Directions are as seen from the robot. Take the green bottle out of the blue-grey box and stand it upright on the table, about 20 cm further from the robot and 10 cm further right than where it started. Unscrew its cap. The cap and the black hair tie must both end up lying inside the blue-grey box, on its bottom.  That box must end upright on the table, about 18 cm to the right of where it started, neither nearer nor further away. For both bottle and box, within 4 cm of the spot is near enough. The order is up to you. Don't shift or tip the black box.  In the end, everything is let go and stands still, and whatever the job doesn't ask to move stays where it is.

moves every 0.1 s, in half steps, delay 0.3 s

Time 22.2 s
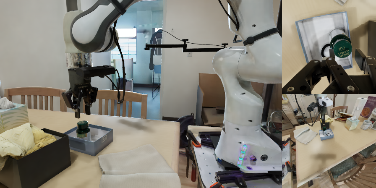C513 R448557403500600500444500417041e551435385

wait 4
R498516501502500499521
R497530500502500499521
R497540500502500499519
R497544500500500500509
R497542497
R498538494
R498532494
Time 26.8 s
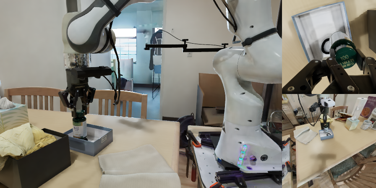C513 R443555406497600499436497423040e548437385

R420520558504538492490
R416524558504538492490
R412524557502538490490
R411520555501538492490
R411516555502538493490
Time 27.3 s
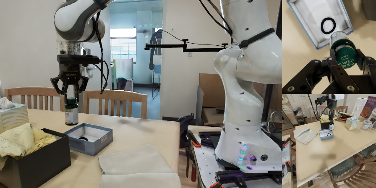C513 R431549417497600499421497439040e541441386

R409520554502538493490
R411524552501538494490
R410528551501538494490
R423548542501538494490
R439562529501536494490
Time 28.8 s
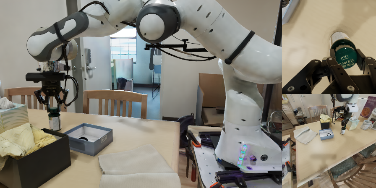C513 R404566438499600500402499481040e514473395

R496520495500506497490
R495514494499506498490
R493510495500506500490
R495510494500506500490
R495510494502506499490
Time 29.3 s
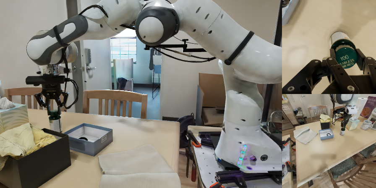C513 R404569437500600500402500481040e513475395

R495510494502506499490
R496510495
R497510497
R499510498
R502510499
R503510500
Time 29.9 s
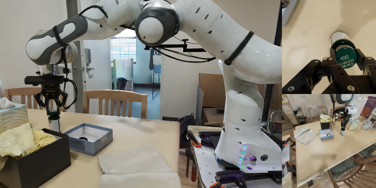C513 R403569437499600500401499483040e513475395

R503510500
R504508502
R504508502
R506510501500452497490
R506508501500404497490
R507510502500366497490
R509510505500348497490
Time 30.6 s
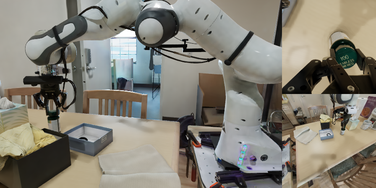C513 R402569437499600500402499482040e513476395

R512508505499340498490
R512508505499336498490
R512508505499360498490
R513508503500384500490
R511508501502424499490
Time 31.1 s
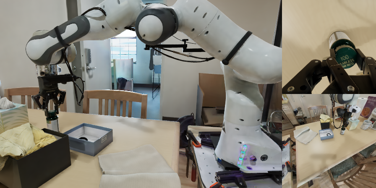C513 R402569436500600500446500416040e513476399

R513508500502454499490
R510496500502474499490
R509484498502484499490
R509458498502488499490
R508432501502488499490
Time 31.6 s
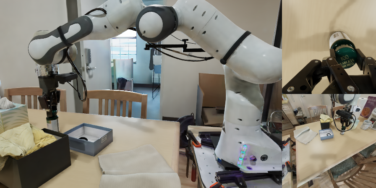C513 R401569437500600499498499400040e514476402

R511432501502490499490
R514442501502490499490
R516458500500490497490
R518470500502490496490
R518476500502490496490
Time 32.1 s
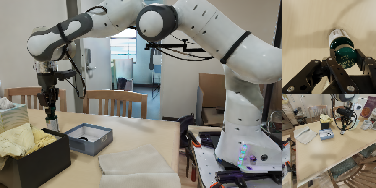C513 R400564437499600500500500400040e514475402

R517478499500492497490
R516478497500494497490
R513484497
R512490498
R509500498
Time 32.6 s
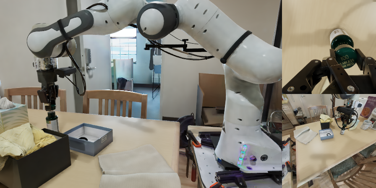C513 R401562437499600500502500400040e515474402

R507504496
R505506496
R500504497
hold
R494500499
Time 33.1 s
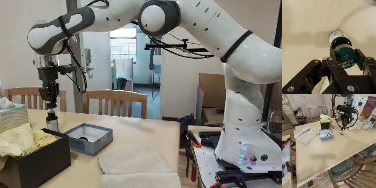C513 R403560437501600500504500400039e516472402

R494498502
R495500504
R495500504
R495500504
R497502503
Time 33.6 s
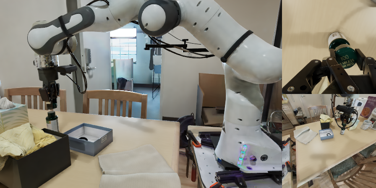C513 R403560436501600499504499400039e516471402

hold
hold
hold
hold
hold
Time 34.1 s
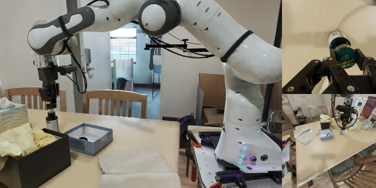C513 R403560436500600500504500400039e516471402

R525506487500508500490
R551512474500514500490
R558510470500516500490
R575508459499518498490
R587506455499522498490
R599508450499524498490
R580504462499518498490
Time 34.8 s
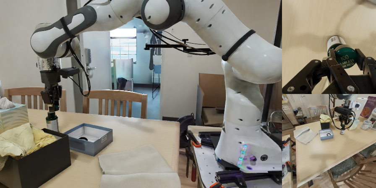C513 R407563434500600501499501400039e518466400

R582506461497520500490
R585506461498522501490
R592508458498524501490
R571502467500518500490
R573502463500520500490
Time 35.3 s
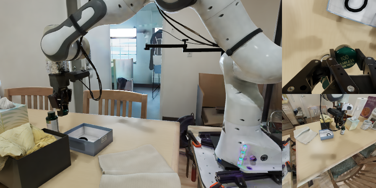C513 R419565427501600500488500401039e526455395

R576502463500522500490
R585506459501524502490
R566502470501518502490
R567500465500520503490
R570500466500522503490
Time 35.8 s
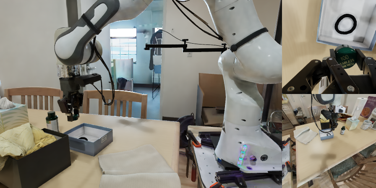C513 R433568421501600500476500403039e534446391

R580502462500524503490
R561498471498518501490
R557510472498512501490
R555524473500510503490
R557536474501508502490
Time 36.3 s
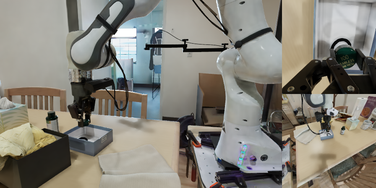C513 R446571414501600500465500406039e542440389

R542528479501506502490
R523530487
R505528493
R496528498
R490530498
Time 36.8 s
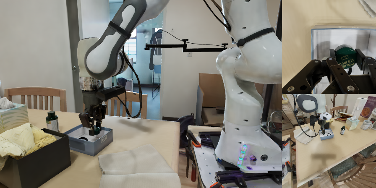C513 R457578409501600500461501408039e545438388

R487532497
R485530497
R483528498
R482526500
R483524501
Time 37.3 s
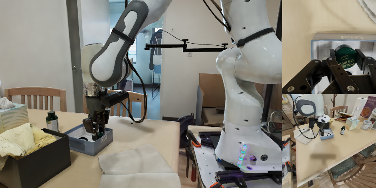C513 R460583408501600501462502408039e544438388

R483524501
R481518502
R481514502
R481508502
R481506502
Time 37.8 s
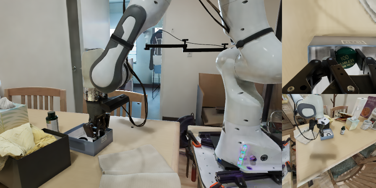C513 R460587408501600502461502408039e542440387

R480504501
R481504502
R481504502
R483504504
R484502503
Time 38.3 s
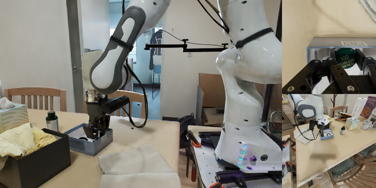C513 R460587407501600501460501408039e541441387

R490502500
hold
hold
R504498499
R504498499
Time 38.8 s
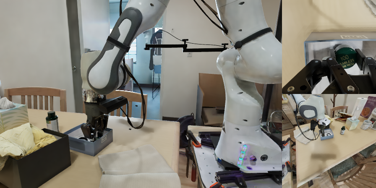C513 R458588408499600500459500409039e540442388

R504498499
R504498499
R504498499
R504498499
R504498499
R504496499
R503496500
R503496500
R501492502500500500514
R501488502500500500510
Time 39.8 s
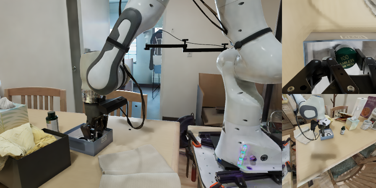C513 R458588408500600500460500408039e540442388

R501460502500500500510
R501432502
R499410524
R496398545
R495426569
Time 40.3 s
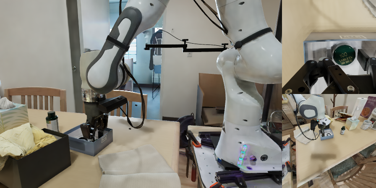C513 R458587408500600500460500409050e541441388

R495458579
R498488579
R497504559
R495522541
R492534528
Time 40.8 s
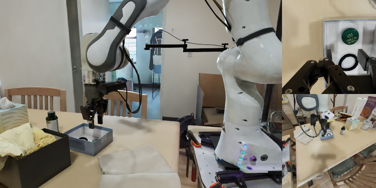C513 R456573417499600498459498409049e548436391

R491540520
R488540520
R486536517
R483532517
R483530517
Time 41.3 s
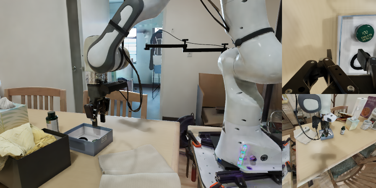C513 R457575423501600499460499409049e546438393

R481530515
R481530515
R482524512
R482518510
R482514510
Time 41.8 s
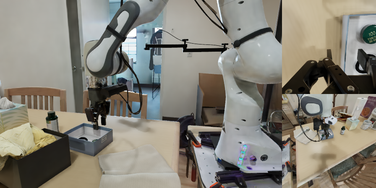C513 R458579425502600499460500408049e543440393

R482512507
R487512506
R493508504
R497504503
R498500501
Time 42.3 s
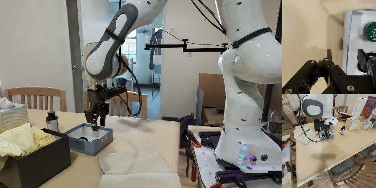C513 R456581426501600500460500408049e541441393

hold
hold
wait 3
R502498499500500500460
R502498499500500500460
R502498499500500500460
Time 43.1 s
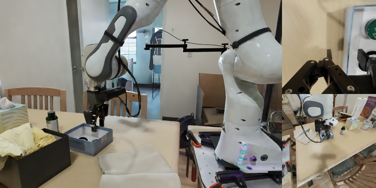C513 R455582427500600500460500408049e540441394

R502498499500500500464
R502498499500500500475
R502498499500500500485
R502498499500500500495
hold
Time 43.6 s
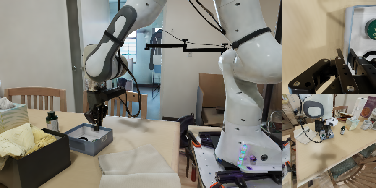C513 R455582427500600500460500408011e540441394

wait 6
R507480525
R512462550
R518462579
R525470596
R526482592
R525492591
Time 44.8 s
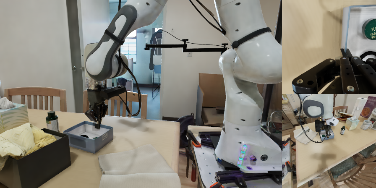C513 R455580430499600500459500409003e541441395

R521498589498498494498
R518500581498498494498
R514502587
R511508586
R508512582
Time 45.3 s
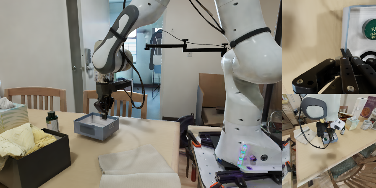C513 R460576447498600501459500409003e543440400

R503514560
R501520548
R499526540
R499528537
R499528534
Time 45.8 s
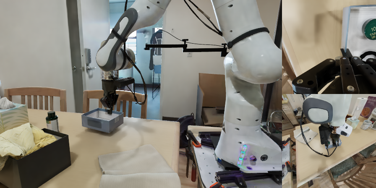C513 R463576461498600501459500409003e542441405

R497526531
R496524527
R495522525
R495520525
R495520525
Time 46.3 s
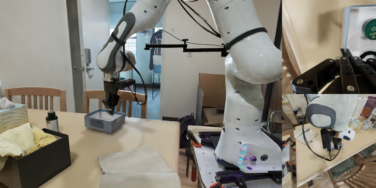C513 R464579466499600501459500409003e540443407

R494518521
R493516514
R492514509
R491512505
R491510505
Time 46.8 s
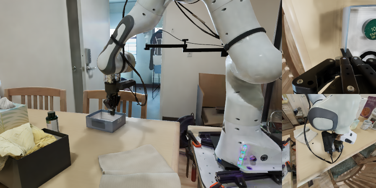C513 R465580470499600501459500409003e539445408

R493510504
R495510504
R497508503
R498504501
hold
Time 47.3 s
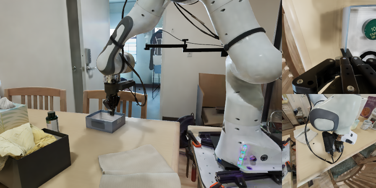C513 R464581470500600500459500409003e538446409

hold
hold
hold
R502496499500500500538
R502492499500500500538
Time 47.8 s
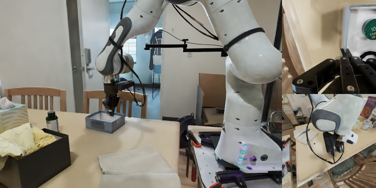C513 R464582471500600500460500409003e537447409

R502464499500500500535
R502434499500500500525
R511396488501500502515
R523364478503500500506
R548360451
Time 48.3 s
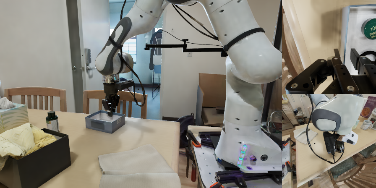C513 R463581471500600499460499408030e538446409

R566368423
R586390396
R599408380
R583440406
R563466435
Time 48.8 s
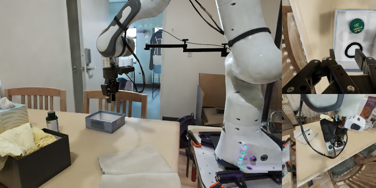C513 R464560466500600499462499408041e549437405

R545486466
R533500483
R525504490
R521504491
R514500491
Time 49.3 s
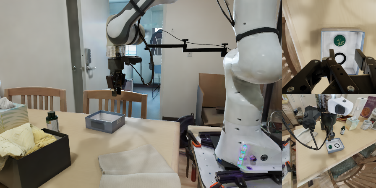C513 R473550454500600499462499408041e565430401

R506496492
R500494497
R498496501
R498500504
R498502504
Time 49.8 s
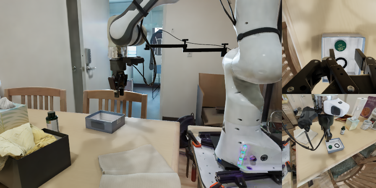C513 R476551453501600500460500408041e567429401

R497504503
R497502503
R497502503
R497502503
R497502503
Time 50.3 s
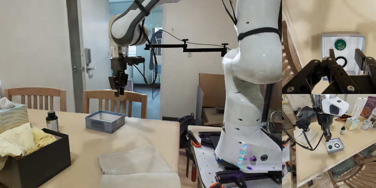C513 R476550453500600500459500409041e568429400

R497502503
R497502503
R497502503
R497502503
R497502503
R497502503
R496500501
R496500501
R496498501
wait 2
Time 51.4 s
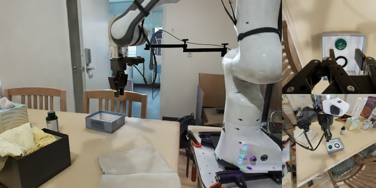C513 R476551453500600500459500409041e568429401

done
